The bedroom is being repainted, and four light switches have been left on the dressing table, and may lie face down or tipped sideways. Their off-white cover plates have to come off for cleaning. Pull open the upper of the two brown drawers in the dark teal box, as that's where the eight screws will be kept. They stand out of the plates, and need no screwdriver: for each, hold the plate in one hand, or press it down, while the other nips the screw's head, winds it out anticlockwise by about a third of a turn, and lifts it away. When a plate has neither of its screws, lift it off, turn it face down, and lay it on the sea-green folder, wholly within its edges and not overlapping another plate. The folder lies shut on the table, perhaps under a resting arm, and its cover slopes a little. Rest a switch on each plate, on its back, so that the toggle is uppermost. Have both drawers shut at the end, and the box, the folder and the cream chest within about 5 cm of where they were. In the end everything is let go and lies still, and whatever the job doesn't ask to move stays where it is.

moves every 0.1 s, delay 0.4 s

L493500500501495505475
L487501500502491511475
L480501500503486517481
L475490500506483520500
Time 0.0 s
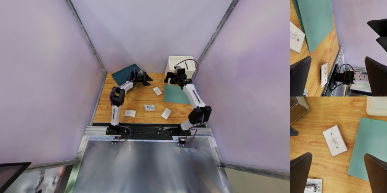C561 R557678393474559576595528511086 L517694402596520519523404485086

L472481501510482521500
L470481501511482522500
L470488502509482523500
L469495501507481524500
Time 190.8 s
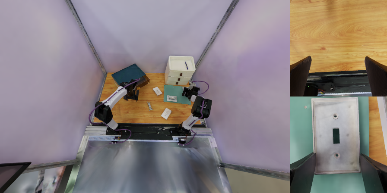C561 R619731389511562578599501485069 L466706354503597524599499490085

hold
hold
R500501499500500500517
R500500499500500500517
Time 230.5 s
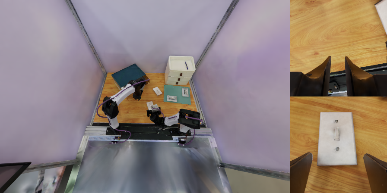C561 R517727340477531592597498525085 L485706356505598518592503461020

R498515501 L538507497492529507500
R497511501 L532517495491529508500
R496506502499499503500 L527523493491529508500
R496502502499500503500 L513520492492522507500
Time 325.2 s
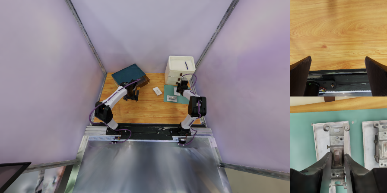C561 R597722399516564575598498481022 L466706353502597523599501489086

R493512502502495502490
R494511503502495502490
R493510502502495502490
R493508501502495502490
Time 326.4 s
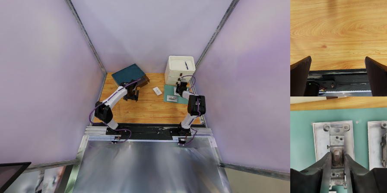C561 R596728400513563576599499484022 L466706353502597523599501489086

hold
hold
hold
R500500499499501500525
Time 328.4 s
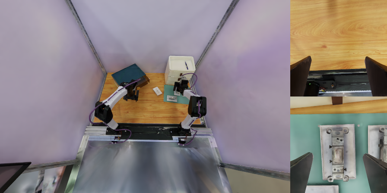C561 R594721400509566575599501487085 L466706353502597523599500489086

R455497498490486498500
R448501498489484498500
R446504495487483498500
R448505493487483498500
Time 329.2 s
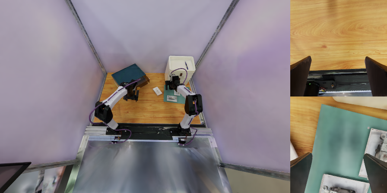C561 R567718403493574567599497514085 L466706353502597523599500489086

R457504489488485498500
R464505488489487498500
R470505488490489498500
R475503489491490498500
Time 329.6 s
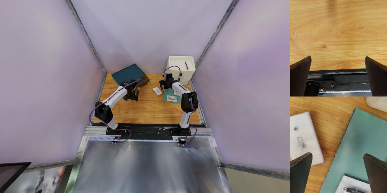C561 R553718404485579559596498527085 L466706353502597523599500489086

R480501490493492499500
R484503491494493499500
R486504491495494499500
R486506493495494499500
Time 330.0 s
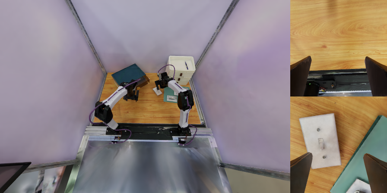C561 R542719403480584551592499538085 L466706353502597523599500489086

R486506493495494500500
R485506493496495500500
R486505493496495500500
R488502494497495500500
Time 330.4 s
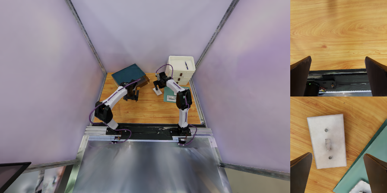C561 R540720403479586547591499542085 L466706353502597523599500489086

R490500494497496500500
R492498495498497500500
R492498494498497501500
R492498495498497501500
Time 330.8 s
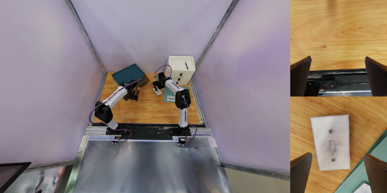C561 R538723402478587545590500544085 L466706353502597523599500489086

R492498495498497501500
R493498495498497500500
R495499496
R498501497
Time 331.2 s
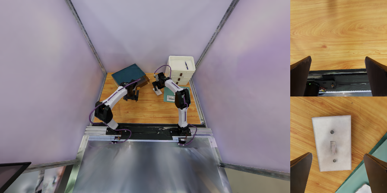C561 R537723402478587544589500545085 L466706353502597523599500489086

R501502498
R502501500
hold
R501499502
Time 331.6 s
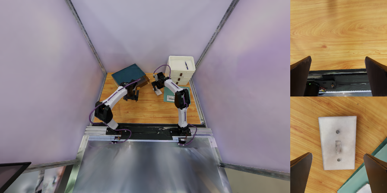C561 R535722401477587543588501547085 L466706353502597523599500489086

R501499502
hold
hold
hold
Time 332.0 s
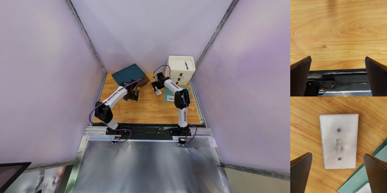C561 R535723401477588542588501547085 L466706353502597523599500489086

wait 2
R501504502
R501509504
R500515505501499500500
R500519506
R500515505
R500511502
R501509500
R501508498
R502514498
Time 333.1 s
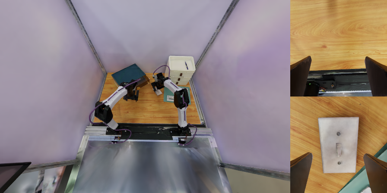C561 R535726402477588542588500548085 L466706353502597523599500489086

R502519497
R502518497
R500516499
R500513500
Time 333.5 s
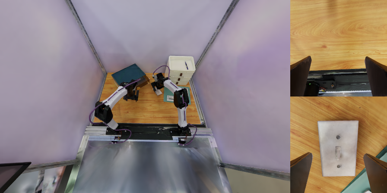C561 R534726403476587543588500548085 L466706353502597523599500489086

R500513500
R501514499
R501515499
R501515499
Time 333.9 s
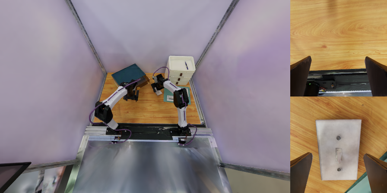C561 R535730402476588542587500548085 L466706353502597523599500489086

R501512499
R501509499
R501506498
R501505498
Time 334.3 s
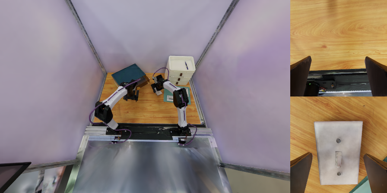C561 R535733402476587542587500548085 L466706353502597523599500489086

R501505498
hold
hold
hold
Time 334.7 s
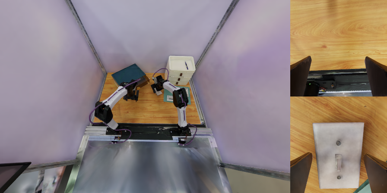C561 R535735402476588542587500548085 L466706353502597523599500489086

hold
hold
R500500499499500500471
R501500499499500500471
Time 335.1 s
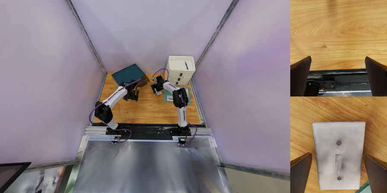C561 R534735402476587542587500549085 L466706353502597523599500489086

R500500499499500500479
R501500499500500500487
R501500499500500500487
R501500499500500500487
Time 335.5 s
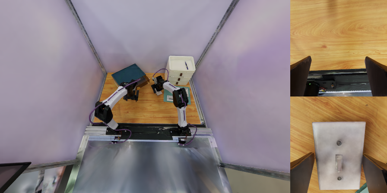C561 R534735402476587542587501549073 L466706353502597523599500489086

R501496499
R501491499
R501482499
R501472499
R501467499
R500462502
R499466503
R499469504503500501490
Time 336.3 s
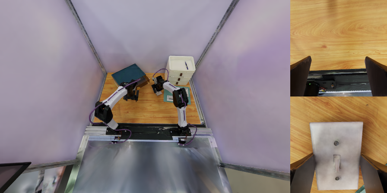C561 R535735401476588541587501549069 L466706353502597523599500489086

R499474504503500501490
R499474505504500502490
R498475506505500502490
R498476507505500502490
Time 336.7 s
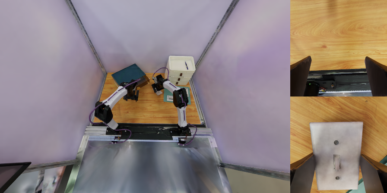C561 R535732401477589539587501549069 L466706353502597523599500489086

R498476507505500502490
R498478506505500502490
R499482504504500501490
R500489501
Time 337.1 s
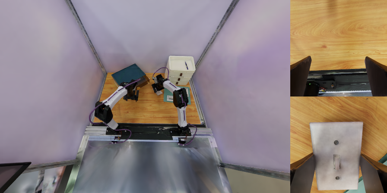C561 R535731400477590538587502549069 L466706353502597523599500489086

R500497501
R501503499
R501505499
R501505499
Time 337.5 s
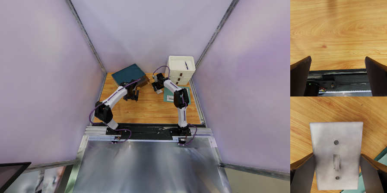C561 R534726402476588541587501549069 L466706353502597523599500489086

R501505500
R501505499
R501505499
R500504500
R501505499
R501504500
R498505493499502500490
R495504485
R489505472499504500490
R484499463500506500490
R480490470504506501490
R475484472506507503490
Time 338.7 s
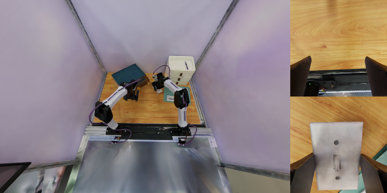C561 R535726401476588541587501549069 L466706353502597523599500489086

R478487472506508503490
R480492465505510502490
R479495460504510501490
R477494460504511501490
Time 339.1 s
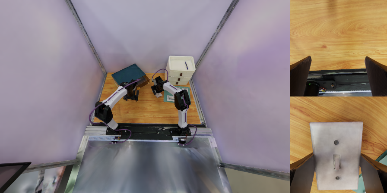C561 R532728390478590538588502547069 L466706353502597523599500489086

R478494464504511502490
R481495465504512502490
R482497464504512502490
R486497470504511501490
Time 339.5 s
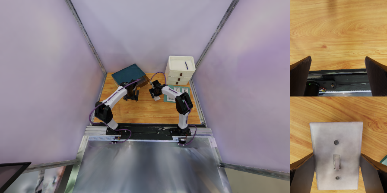C561 R526727378480590540590501543069 L466706353502597523599500489086

R485499470504511501490
R487500473504511501490
R492502477503510501490
R493505481503509501490
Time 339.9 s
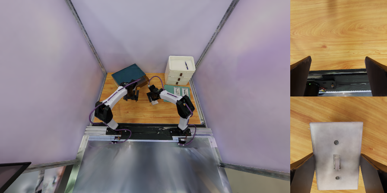C561 R520726366482589542593501538069 L466706353502597523599500489086

R495507486503508501490
R495509488503508500490
R496506491503506500490
R497506496504505500490
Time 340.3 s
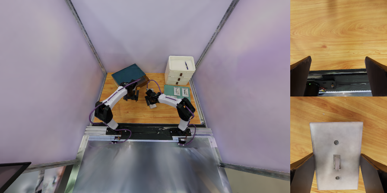C561 R515727356485589543595501532069 L466706353502597523599500489086

R500509500504505500490
R501511500503504500490
R500512500503503500490
R500510500503503500490
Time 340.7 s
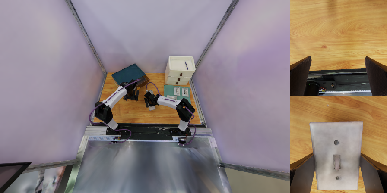C561 R514729353486589544596501529069 L466706353502597523599500489086

R500511500503503499490
R500513500502502499490
R500512500502502499490
R500512499502502498490
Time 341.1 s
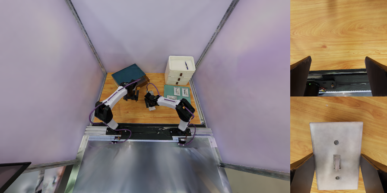C561 R514731353486588545596501527069 L466706353502597523599500489086

R501511499501502498490
R501510498501502498490
R501510498501502498490
R502510498501502497490
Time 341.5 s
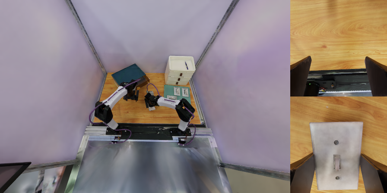C561 R514732353485588546596502527069 L466706353502597523599500489086

R502510498500502497490
R502508499
R502505500
hold
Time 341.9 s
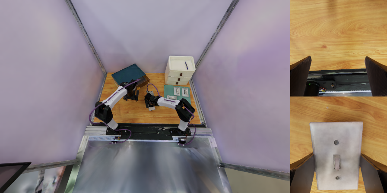C561 R514732353486587547596502526069 L466706353502597523599500489086

hold
hold
hold
R500499500500499500517
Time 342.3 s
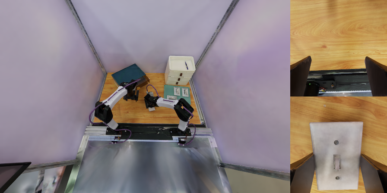C561 R514734353488588547597500525069 L466706353502597523599500489086

R499499499500499500517
R500499499500499500515
hold
R500494499
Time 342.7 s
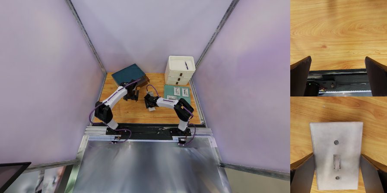C561 R514734353489588547597500525070 L466706353502597523599500489086

R500490499
R500481499
R500472499
R499466500
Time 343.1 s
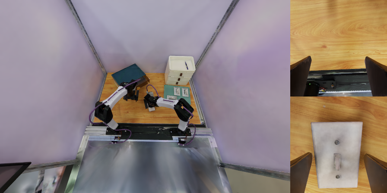C561 R514734353488588547597500525085 L466706353502597523599500489086

R498462501
R500465497508500504500
R502470492515500505500
R504477485521500506500
R504483483526500508500
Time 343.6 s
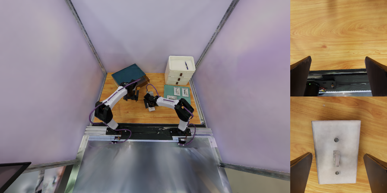C561 R514731353489588546597499525085 L466706353502597523599500489086

R501485488529502510500
R499484492531503512500
R497481495532504513500
R496480496532504514500
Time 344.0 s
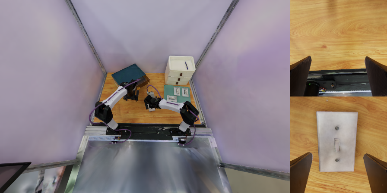C561 R516726347486581557596497528085 L466706353502597523599500489086

R496479502525505513500
R496479503522505513500
R496480504520505512500
R498483499519504511500
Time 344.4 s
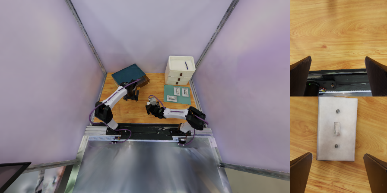C561 R517727340480563575595494530085 L466706353502597523599500489086

R499485499516503509500
R499487503513503507500
R499491505511503506500
R499497504509502505500
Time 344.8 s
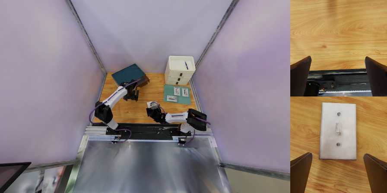C561 R517726338477549584596496528085 L466706353502597523599500489086

R500502502507501503500
R500501502505501501500
R499497502504501501500
R498496502503501501500
